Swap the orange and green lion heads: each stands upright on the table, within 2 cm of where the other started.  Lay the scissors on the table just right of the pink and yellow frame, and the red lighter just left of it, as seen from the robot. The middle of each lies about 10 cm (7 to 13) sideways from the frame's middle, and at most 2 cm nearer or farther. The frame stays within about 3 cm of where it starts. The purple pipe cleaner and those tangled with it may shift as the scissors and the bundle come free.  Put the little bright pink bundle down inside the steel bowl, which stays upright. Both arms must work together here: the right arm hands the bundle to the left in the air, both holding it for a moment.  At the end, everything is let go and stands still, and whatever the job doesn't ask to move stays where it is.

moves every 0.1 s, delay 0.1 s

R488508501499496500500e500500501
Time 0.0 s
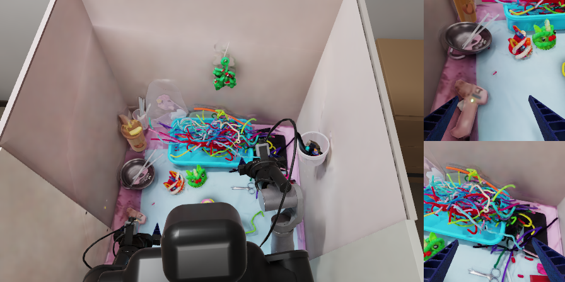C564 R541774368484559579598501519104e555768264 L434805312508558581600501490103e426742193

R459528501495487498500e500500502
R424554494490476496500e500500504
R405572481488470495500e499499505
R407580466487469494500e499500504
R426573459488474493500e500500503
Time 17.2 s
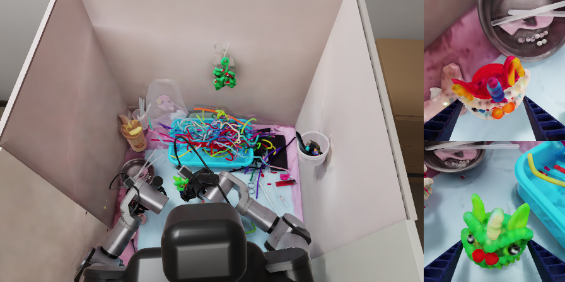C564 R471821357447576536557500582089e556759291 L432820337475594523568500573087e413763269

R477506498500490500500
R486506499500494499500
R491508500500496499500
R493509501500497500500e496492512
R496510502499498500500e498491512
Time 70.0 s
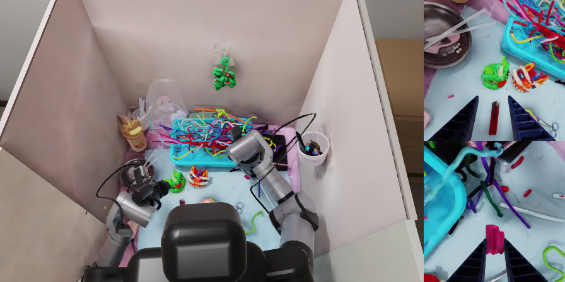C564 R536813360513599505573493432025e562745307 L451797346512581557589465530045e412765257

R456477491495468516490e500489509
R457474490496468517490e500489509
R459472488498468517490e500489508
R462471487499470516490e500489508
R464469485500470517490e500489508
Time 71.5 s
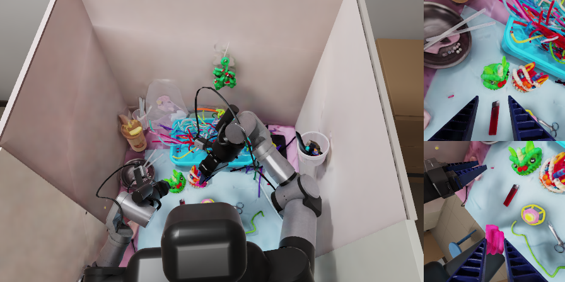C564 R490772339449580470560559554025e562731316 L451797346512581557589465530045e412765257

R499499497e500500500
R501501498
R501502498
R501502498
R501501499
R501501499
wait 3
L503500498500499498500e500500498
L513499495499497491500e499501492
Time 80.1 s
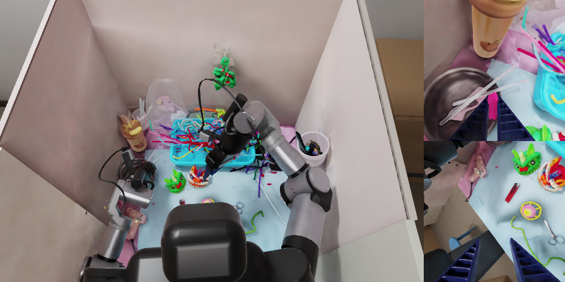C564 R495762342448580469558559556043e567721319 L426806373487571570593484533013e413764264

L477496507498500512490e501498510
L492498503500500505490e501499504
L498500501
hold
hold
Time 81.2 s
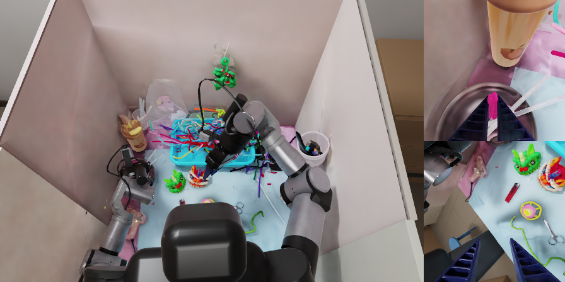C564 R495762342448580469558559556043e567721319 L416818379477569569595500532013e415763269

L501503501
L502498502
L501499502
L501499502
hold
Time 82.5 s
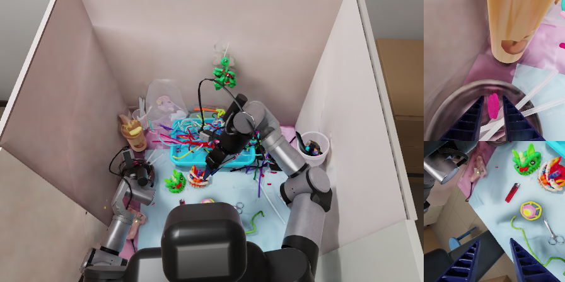C564 R495762342448580469558559556043e567721319 L416821379477569568595500532029e415763270

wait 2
L500493498
L500486497
L506475491
L510467484
L516466481
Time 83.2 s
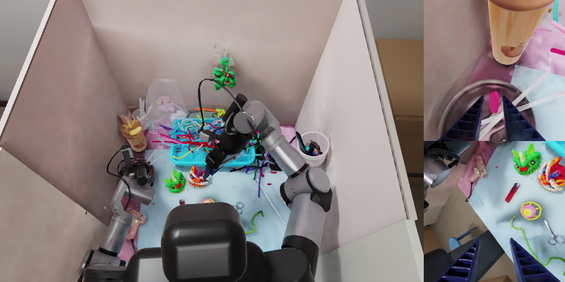C564 R495762342448580469558559556043e567721319 L417813376476570568595500532029e414763268

L517468479
L514478484
L511485490
L505494494
L503499498
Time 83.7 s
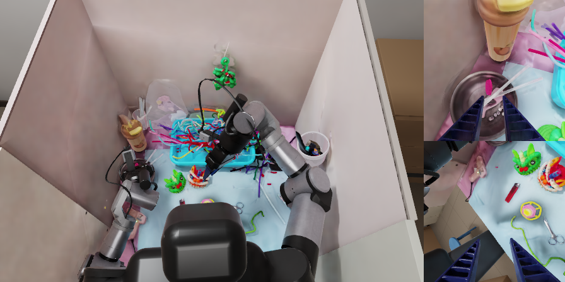C564 R495762342448580469558559556043e567721319 L424801369477569568595500532029e414764265

L501502498
L501502498
L500502499
hold
hold
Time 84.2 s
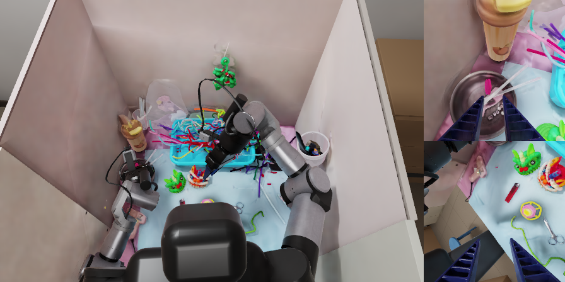C564 R495762342448580469558559556043e567721319 L424801369477569568595500532029e414764265

hold
hold
hold
hold
hold
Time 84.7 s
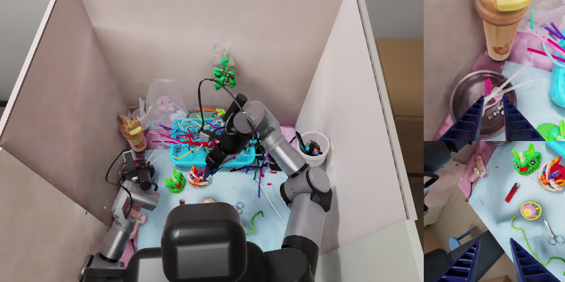C564 R495762342448580469558559556043e567721319 L424801369477569568595500532029e414764265

hold
hold
hold
hold
hold
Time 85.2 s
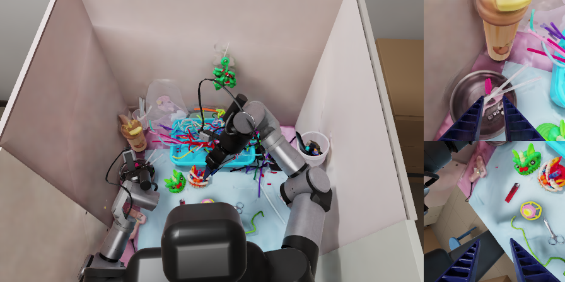C564 R495762342448580469558559556043e567721319 L424801369477569568595500532029e414764265

done
